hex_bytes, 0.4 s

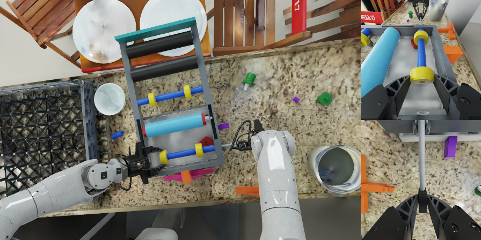R 165 1008 -71, 0 100 0, -20 0 98, 16. L -184 1006 -142, 70 70 14, 20 0 -98, 52. Camera 1101, -12 99 0, 99 12 0

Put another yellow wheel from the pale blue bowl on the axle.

8BF7FF80D7FF800800FFF81980180A803801801E1A
